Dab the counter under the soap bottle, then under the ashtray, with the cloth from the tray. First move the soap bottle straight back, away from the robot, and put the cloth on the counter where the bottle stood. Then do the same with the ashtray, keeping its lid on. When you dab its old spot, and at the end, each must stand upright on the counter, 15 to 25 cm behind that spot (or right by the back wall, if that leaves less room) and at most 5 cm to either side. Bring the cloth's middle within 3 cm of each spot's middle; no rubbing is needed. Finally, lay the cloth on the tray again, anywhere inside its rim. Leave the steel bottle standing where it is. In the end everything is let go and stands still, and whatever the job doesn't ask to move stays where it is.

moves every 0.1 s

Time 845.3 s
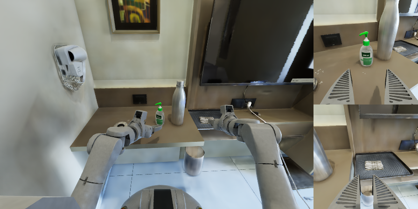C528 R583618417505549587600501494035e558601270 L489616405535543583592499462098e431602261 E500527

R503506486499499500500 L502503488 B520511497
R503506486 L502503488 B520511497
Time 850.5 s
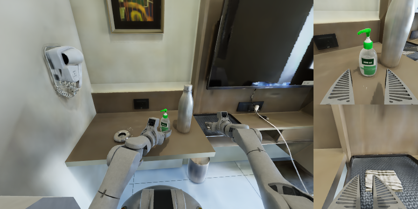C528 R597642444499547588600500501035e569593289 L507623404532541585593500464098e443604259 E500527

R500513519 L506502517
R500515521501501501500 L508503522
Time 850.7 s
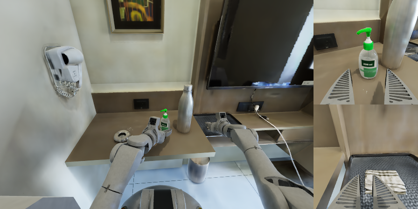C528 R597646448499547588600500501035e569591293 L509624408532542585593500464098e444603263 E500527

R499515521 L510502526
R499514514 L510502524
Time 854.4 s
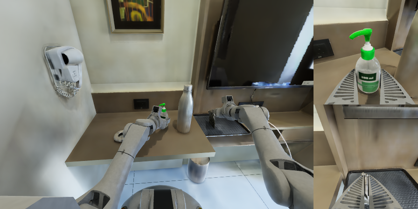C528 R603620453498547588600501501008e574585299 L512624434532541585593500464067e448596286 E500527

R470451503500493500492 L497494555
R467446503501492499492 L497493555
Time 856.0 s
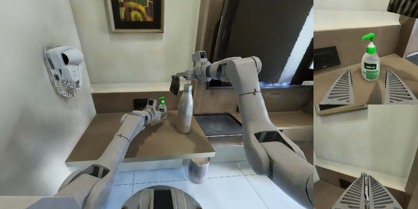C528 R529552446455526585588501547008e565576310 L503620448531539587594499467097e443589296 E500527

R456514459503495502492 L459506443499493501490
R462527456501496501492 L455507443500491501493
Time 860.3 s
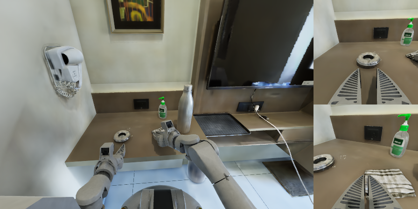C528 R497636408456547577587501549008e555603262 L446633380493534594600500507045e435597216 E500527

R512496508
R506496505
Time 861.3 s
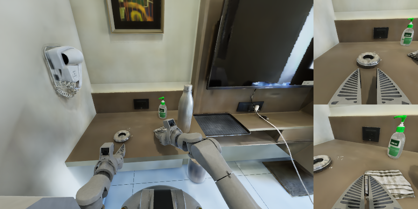C528 R499634410456546577587501549008e556603264 L446633380493534594600500507045e435597216 E500527

hold
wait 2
R500496499 L500501503
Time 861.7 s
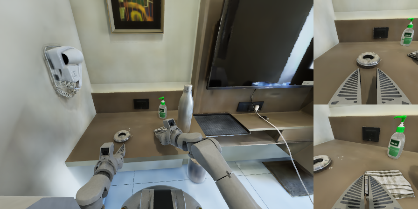C528 R499634410456547577587501549008e556603264 L446633380493534594600500507045e435597217 E500527

R499492499 L499503507
R498480499 L499504515
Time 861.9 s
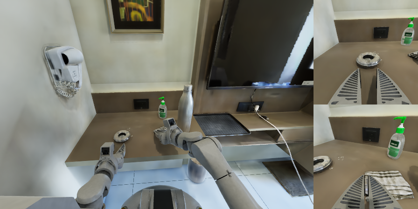C528 R499632409456547577587501549008e556603264 L446634382493534594600501507045e435597218 E500527

R497471499 L499505521
R497462500 L499503526500499499500
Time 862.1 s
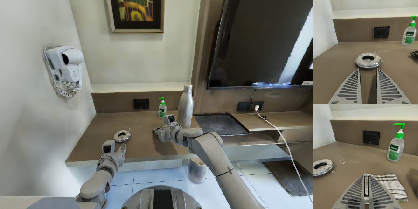C528 R498628409456547576587501549008e556602265 L446635385493534594600501507045e435599221 E500527

R497458500 L499502527
R497459500 L498500529
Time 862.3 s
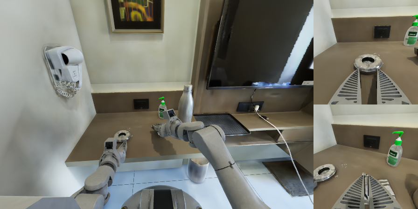C528 R497619409456547576587501549008e554601269 L446636391493535594600501507045e436601228 E500527

R497464500 L497499530
R498474501 L497498534
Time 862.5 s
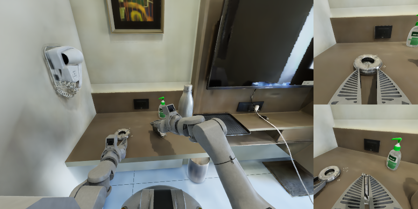C528 R497613408456547576587501549008e553600271 L445636397492535594600501508045e436602233 E500527

R499482501 L498498538
R500491501 L498498541
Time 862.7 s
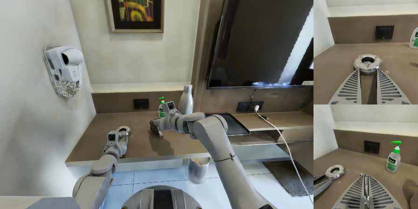C528 R496610409456547577587501549008e553600272 L444637405492535593600501508045e436603241 E500527

R500496501 L498497542
R501498500 L499497542
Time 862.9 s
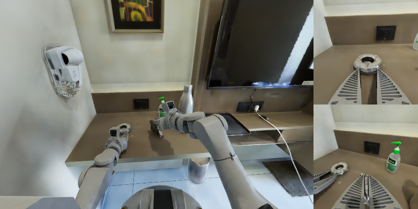C528 R496610409456547577587501549008e552600273 L443637412492535593600501508045e436603248 E500527

L499496542
L498496542
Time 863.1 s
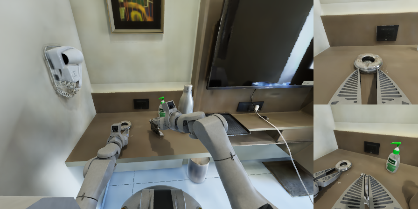C528 R496609409456547577587501549008e552600273 L443637418492535593600501508045e436603254 E500527

L498495543
L498495539
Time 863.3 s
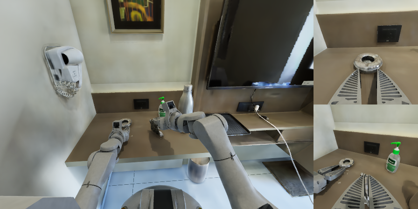C528 R497609409456547577587501549008e552600273 L442637428492535593600501508045e436602264 E500527

L499494534
L499495524
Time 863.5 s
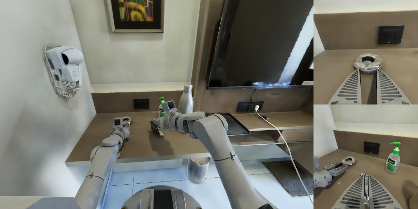C528 R497609409456546577587501549008e552600273 L442637434492535593600501508045e436601269 E500527

L500495517
L500496509
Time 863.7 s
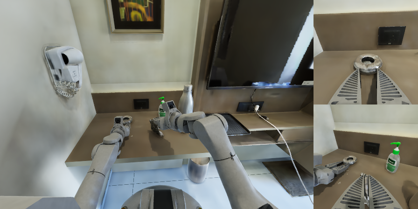C528 R497609409456546577587501549008e552600273 L442637436492535593600501508045e436600272 E500527

L500497504
L501498502
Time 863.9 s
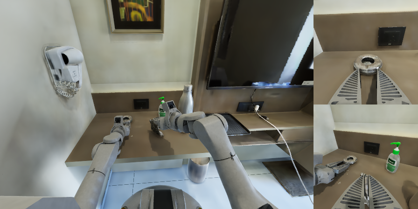C528 R497609409456546577587501549008e552600273 L442636437492535594600501508045e436600272 E500527

L501499501
L501499501
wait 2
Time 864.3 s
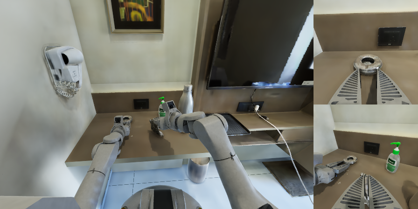C528 R497609409456546577587501549008e552600273 L442636437493534594600500508045e436600272 E500527

hold
hold
R495495502 L500496495
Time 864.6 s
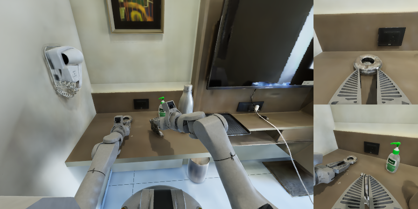C528 R497609409456547577587501549008e552600273 L442636437493534594600500508045e436600272 E500527

R490489504501499500492 L501493489
R476480510502496500492 L498492474
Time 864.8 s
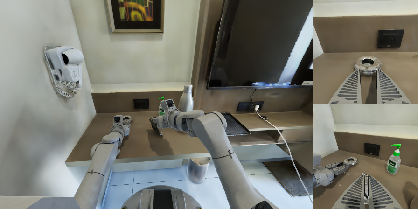C528 R494607410455546577587501550008e551599275 L442633434493534594600500508045e436601269 E500527

R466475515502493501492 L494491462
R453479520501492501492 L485492451500500501500
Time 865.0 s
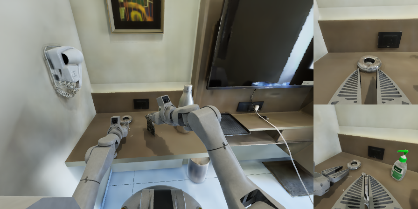C528 R487603413452546575584501554008e549596281 L440630426493533594600500508045e435602261 E500527

R446486523501491500492 L479493444
R444499517501492500492 L471498440501501500500
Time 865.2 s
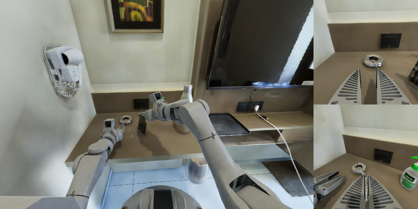C528 R476603417447546571581501559008e546593286 L435628416493532594600500508045e432602250 E500527

R447511512500494499492 L467500440501501500500
R451521497500496499492 L466500440501500501500
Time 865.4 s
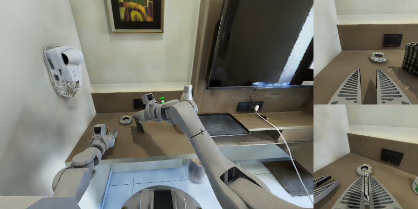C528 R466606418445547569579501562008e542590288 L427627404493531595600499507045e429601238 E500527

R455521487501497499492 L468499440502500501500
R459527476 L472500446
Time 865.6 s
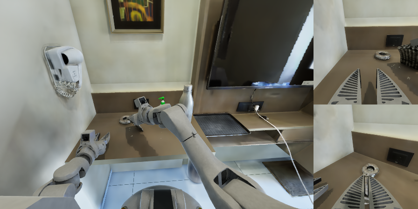C528 R457610415444547568578500563008e539591286 L420626393493529596600500508045e427598226 E500527

R462530472 L475501452501501501500
R466533472 L484501467
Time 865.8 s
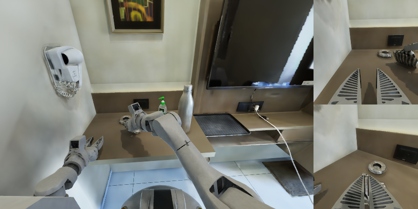C528 R450616410444547568577500563008e536592281 L415625385493528596600500507045e426595218 E500527

R469535474 L490502477
R472536475e498506482 L496500489
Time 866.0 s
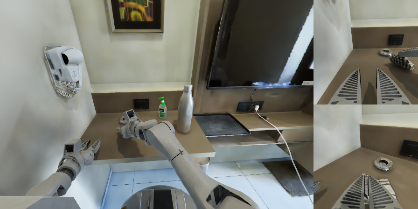C528 R444623405444547568577501563008e534593276 L413626381493528596600500507045e426593214 E500527

R473536476e499505485 L500500496
R479530481
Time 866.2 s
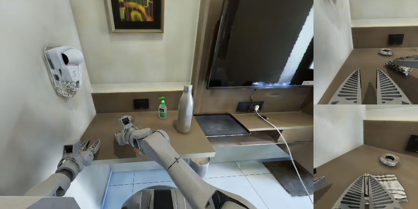C528 R439630401444547568578500563008e534594274 L413626381493528596600500507045e426593214 E500527

R479523481
R483512486
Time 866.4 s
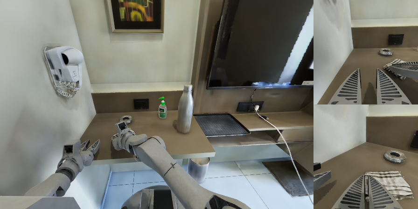C528 R435634398444547568578501563008e532594272 L413626381493528596600500507045e426593214 E500527

R488506490
R494502495e503501501
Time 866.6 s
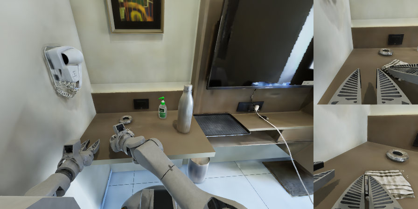C528 R433635396444547568577501563008e532594271 L413626381493528596600500507045e426593214 E500527

R497501497e505501503
hold
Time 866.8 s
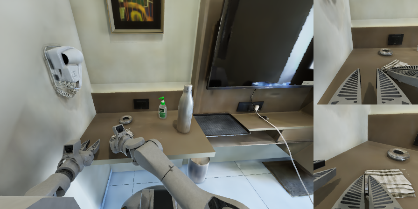C528 R433635395444547568578501563008e533594271 L413626381493528596600500507045e426593214 E500527

R498498501
R498498500
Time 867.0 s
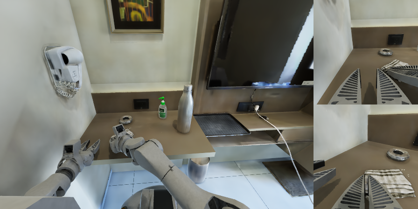C528 R433635396444547568578501563008e533594271 L413626381493528596600500507045e426593214 E500527

R498498500
R499498500
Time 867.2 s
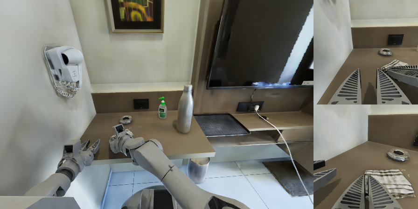C528 R433635396444547568577501563008e533594271 L413626381493528596600500507045e426593214 E500527

R499498500
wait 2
R503494503
R506488505
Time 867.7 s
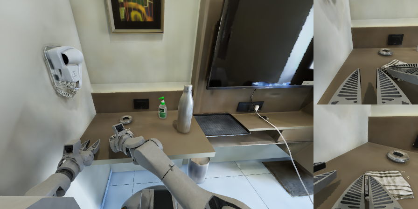C528 R433633396444546568577500564008e533594272 L413626381493528596600500507045e426593214 E500527

R515476512
R522465518
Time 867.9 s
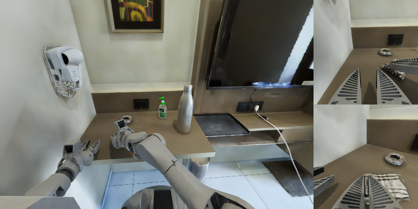C528 R437627399444547568577501564008e534594274 L413626381493528596600500507045e426593214 E500527

R528454523
R531448525
